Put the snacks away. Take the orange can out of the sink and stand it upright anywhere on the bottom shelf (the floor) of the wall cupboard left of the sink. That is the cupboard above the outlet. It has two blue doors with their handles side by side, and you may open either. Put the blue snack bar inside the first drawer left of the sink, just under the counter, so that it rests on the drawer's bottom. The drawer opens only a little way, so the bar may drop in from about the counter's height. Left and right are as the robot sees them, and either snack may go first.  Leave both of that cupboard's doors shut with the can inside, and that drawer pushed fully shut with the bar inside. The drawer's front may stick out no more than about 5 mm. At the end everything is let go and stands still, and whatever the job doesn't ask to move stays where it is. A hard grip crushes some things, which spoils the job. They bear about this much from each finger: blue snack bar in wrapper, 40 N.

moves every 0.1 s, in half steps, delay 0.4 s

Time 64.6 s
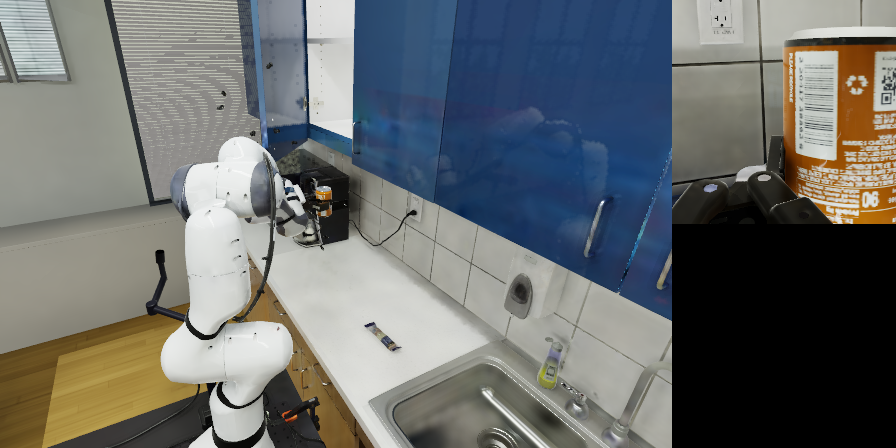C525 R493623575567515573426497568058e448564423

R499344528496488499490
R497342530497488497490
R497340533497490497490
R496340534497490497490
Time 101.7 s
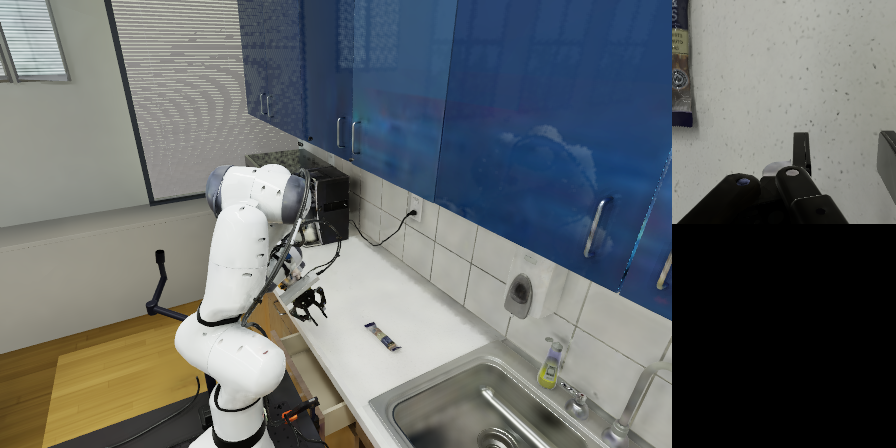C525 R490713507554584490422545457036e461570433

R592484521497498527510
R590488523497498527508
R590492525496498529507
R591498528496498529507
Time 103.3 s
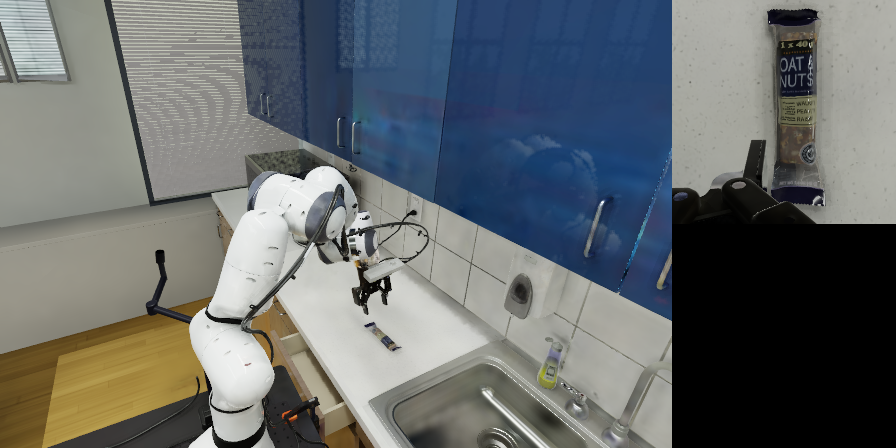C525 R534704509519597485415509448075e480574429

R516504515498504514500
R512504514499504513500
R506506514498504511500
R501506511499506510500
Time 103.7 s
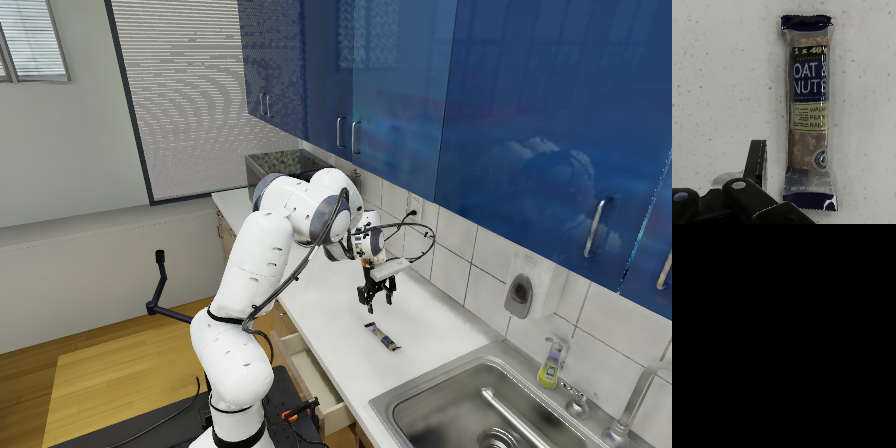C525 R538704510516597484415505447075e483576430

R498506511499506510500
R498506511499506510500
R499506510499506510500
R502506510499504507500
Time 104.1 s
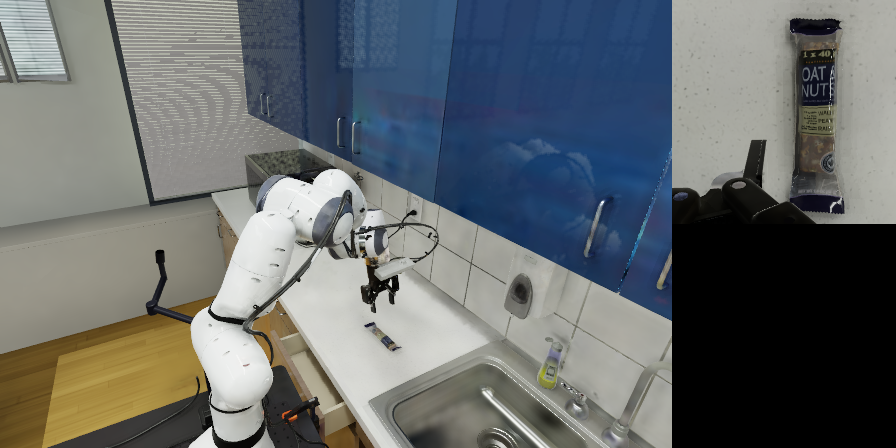C525 R540704510515598483415504447075e484577430

R502506507
R502504504
hold
hold
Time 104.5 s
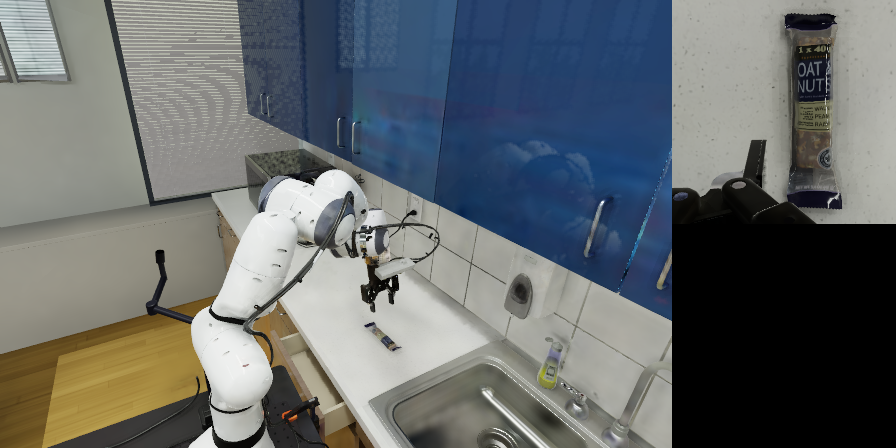C525 R540704511512598483414501448075e485578430

R499496499
R497496497
R498496496
R498496496
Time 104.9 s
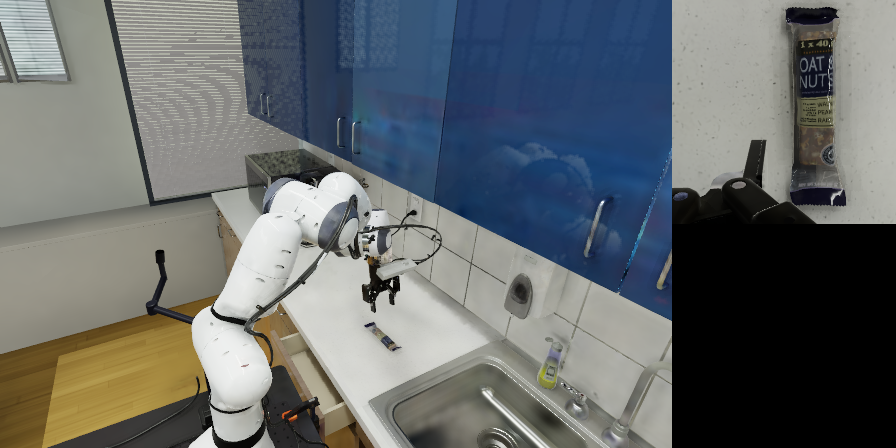C525 R540705512510598482414500449075e487580431

R498496496
R498496496
R498496496
R501526496
R504556498
R506578500
R510600504503500497493
R515612508504500496493
R515610511503500494495
R516604509503502494500
R519598509503502494500
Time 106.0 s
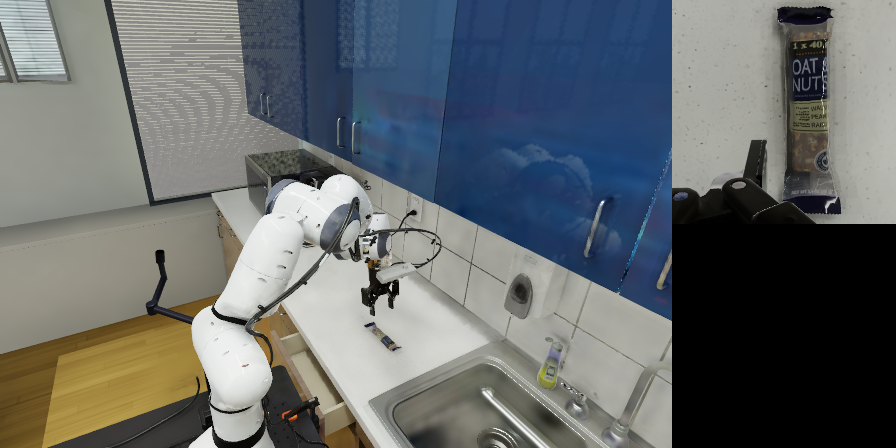C525 R539710511508598481414498449074e489582432

R520582510504502493500
R520568510504502493500
R519550512504502493500
R516538515504502493500
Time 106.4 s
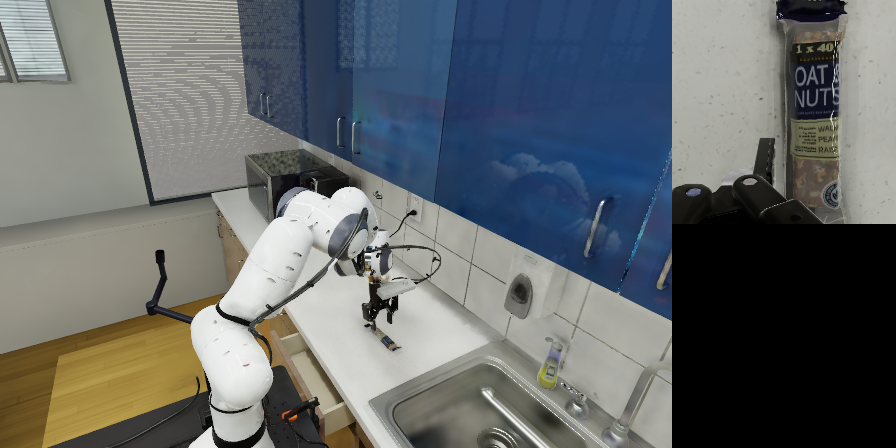C525 R540724509507598481414497448068e493588436

R515526516502502491500
R512520516502500491500
R512518516502500491460
R511516515504502493460
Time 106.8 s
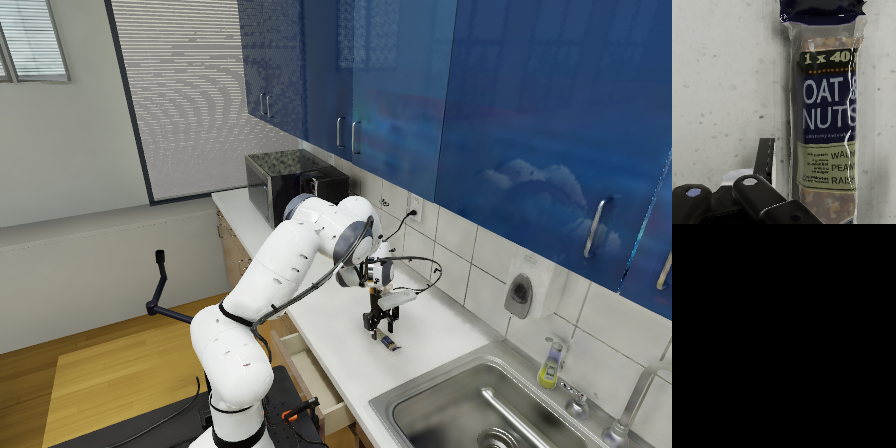C525 R541732508507598481414496449068e496592438

R512516514504502493460
R513516512504502493460
R509516511503500494460
R506512508501500496464
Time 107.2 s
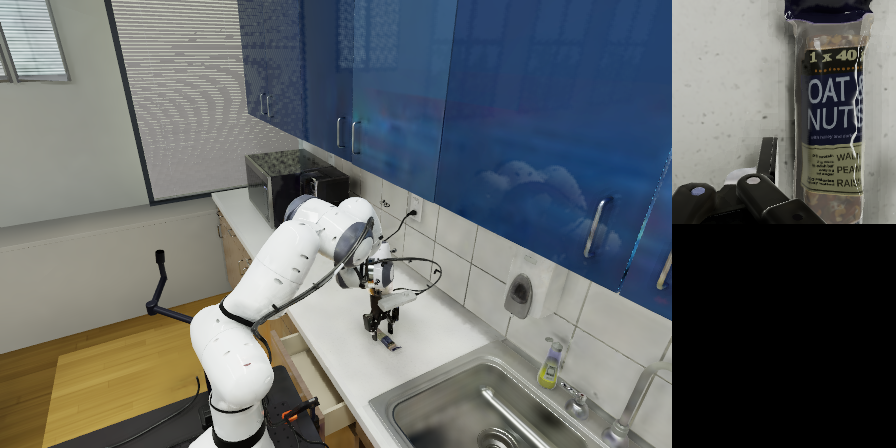C525 R541733508507598481414497448060e496593438

R503506506501500499473
R500506503500500500478
R500506500500500500478
R499504499500500500478
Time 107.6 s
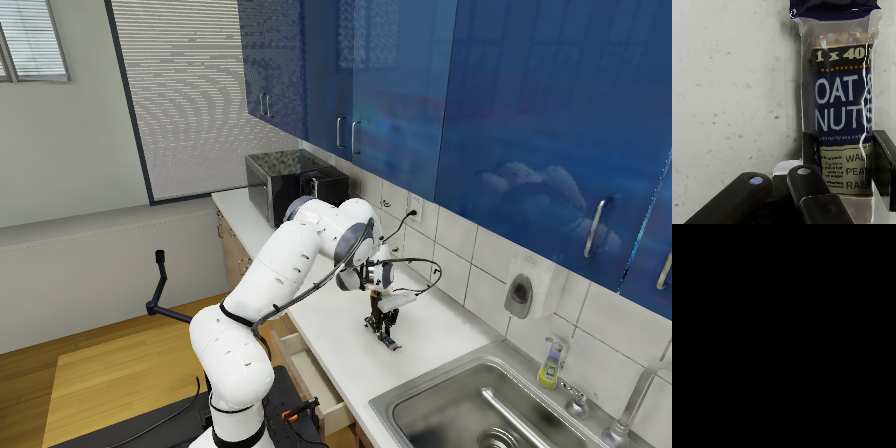C525 R542734510510598483414500449025e496594439

R499504499
R499504499
R499504499
R497504497
R497504497
R497504497
R497504497
R497504497
R497504497
R497504497
R493476496
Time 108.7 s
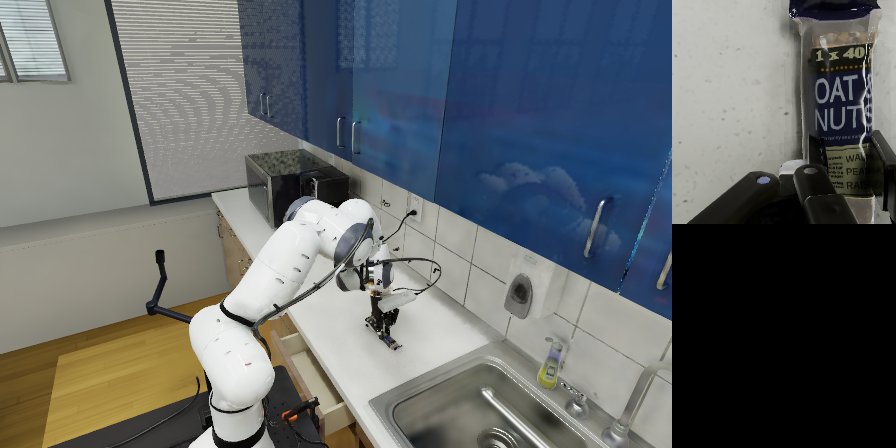C525 R543735510511598483414501449023e496594439

R490448493
R485422492
R481394488
R481402485
R482418478
R483440474496500504490
R483458474497500506490
R485464475496500507490
R489466482
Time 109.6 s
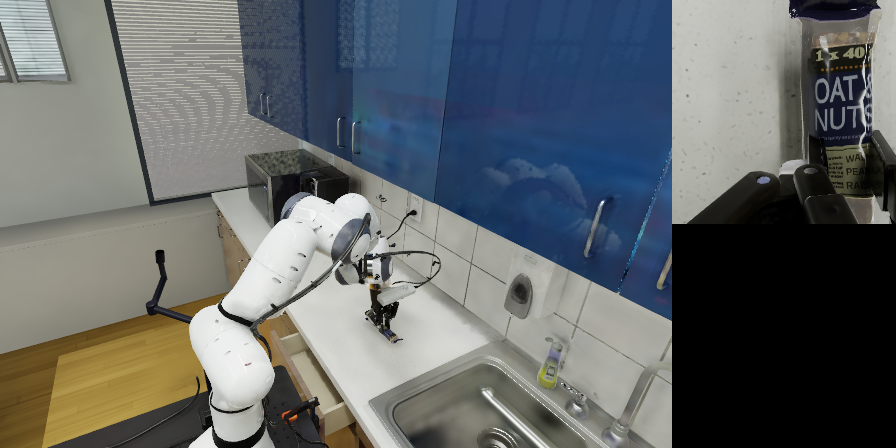C525 R543729512512598484414503449023e494591438

R494470489
R496480496
R497492500
hold
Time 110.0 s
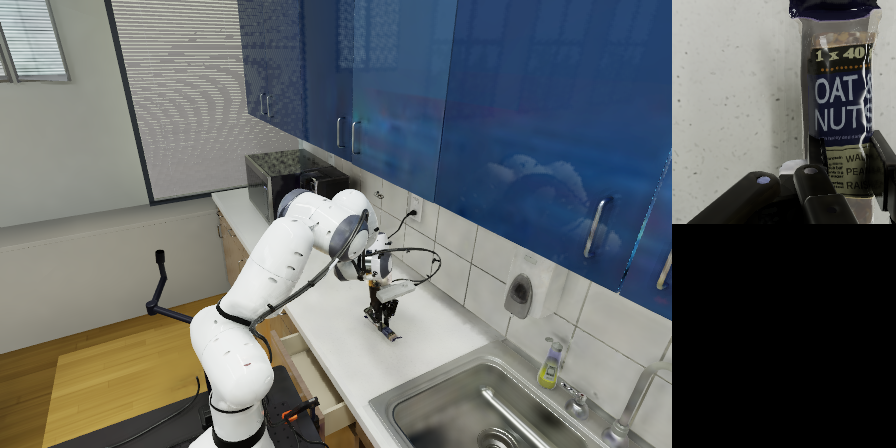C525 R541724510510598483414501450023e493588436

R501508501
R503508503
R504506504
R504506504
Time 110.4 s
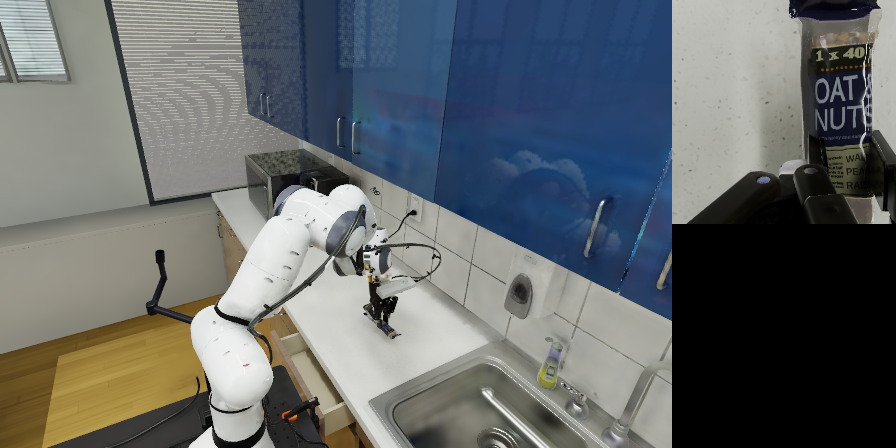C525 R540720509510598483414500449023e491585434

R504506504
R504506504
R504506504
R506506505
R505504507
R505502507
R505500507
R503500506
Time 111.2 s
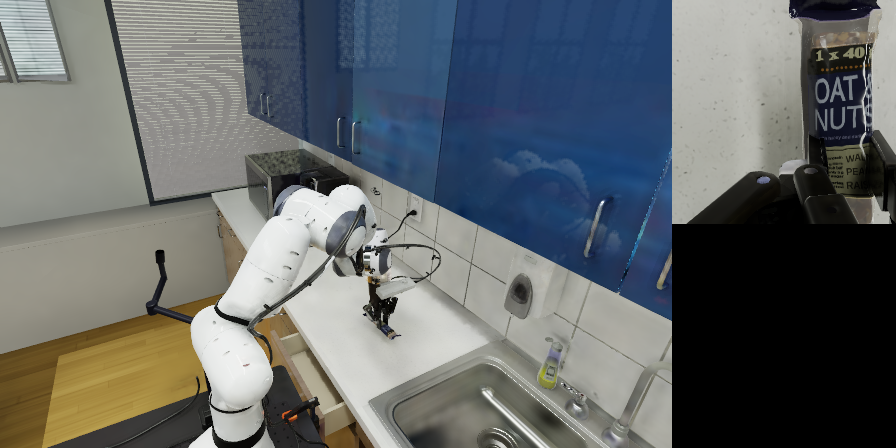C525 R540721508510598482414499449023e491585434

hold
hold
hold
hold
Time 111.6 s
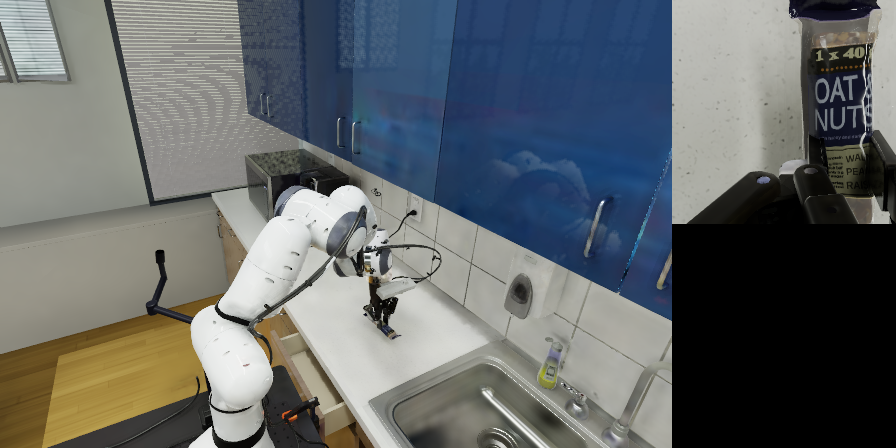C525 R541721509509598482414499449023e492586435

R470502497501500496490
R440504494
R413504489503502494490
R399500481502504491490
R395492472504504490490
R399486468502504489490
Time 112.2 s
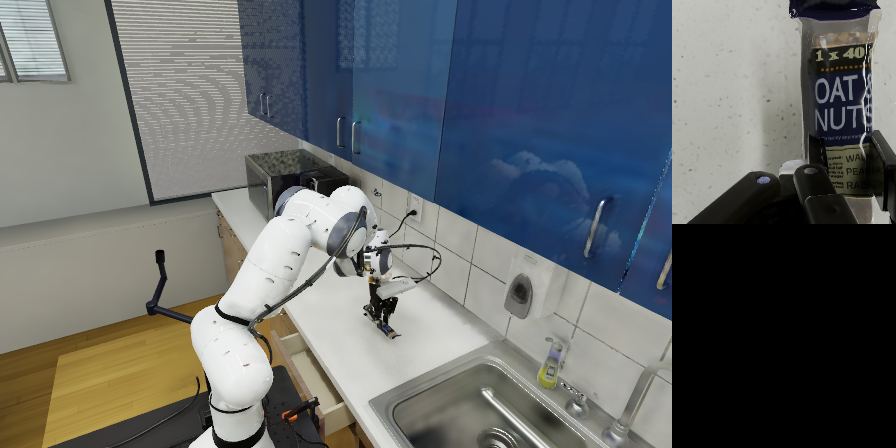C525 R540722510509598483414499449023e491586435

R399484465502504489490
R399484465502504489490
R399486465504504487490
R399488465504504487490
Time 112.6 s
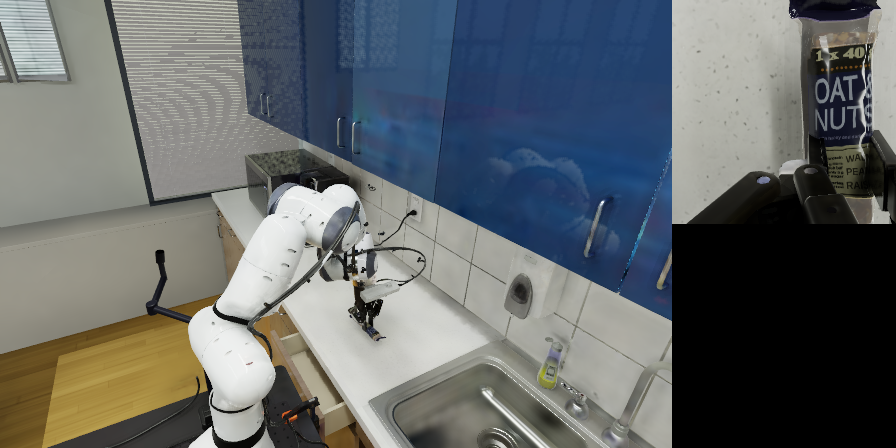C525 R526725511510598484414500449023e487584436

R399488465505504488490
R401488467504504490490
R404488466504504490490
R404488466505506488490
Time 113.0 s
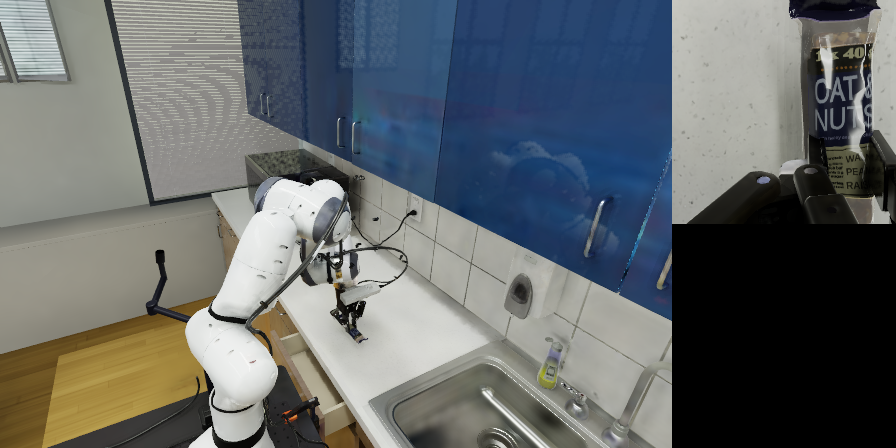C525 R511725509512598485413503450023e481579436

R405488468505506488490
R404488469505504488490
R404490469505504488490
R408490470505504488490
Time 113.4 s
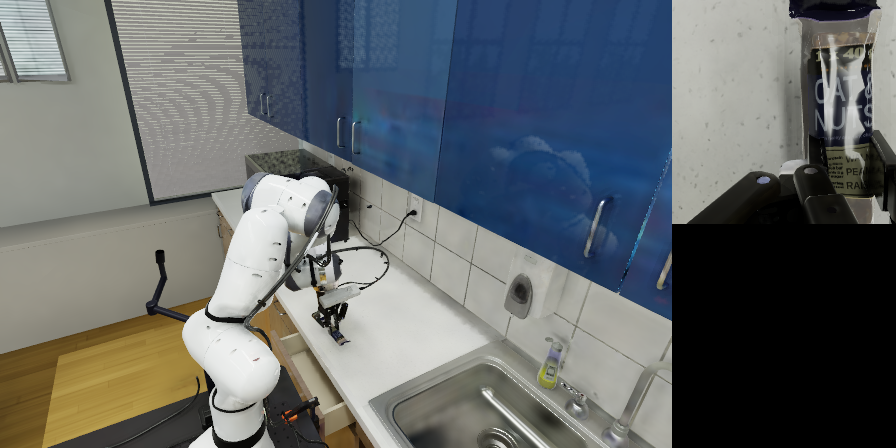C525 R498726507514598486413506451023e476577436

R422504470504504490490
R435518471505504491490
R456542471504504493490
R470562473504504496490
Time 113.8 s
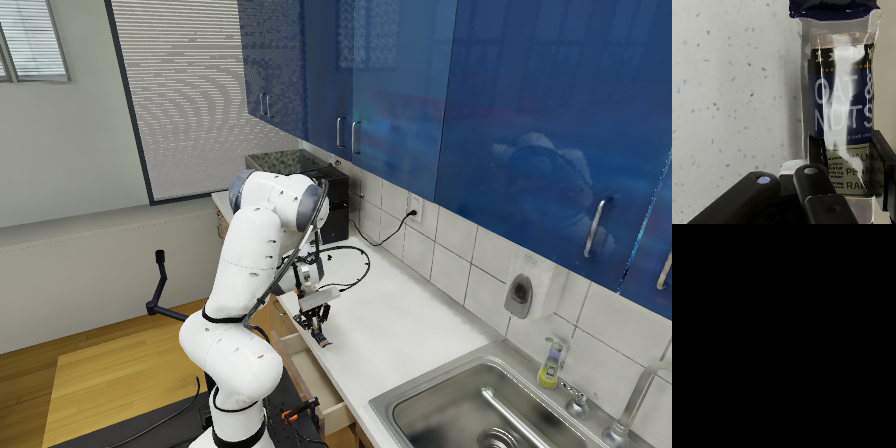C525 R483727506517598487413509452023e470575437

R483570480
R491570483
R495556490
R497544497
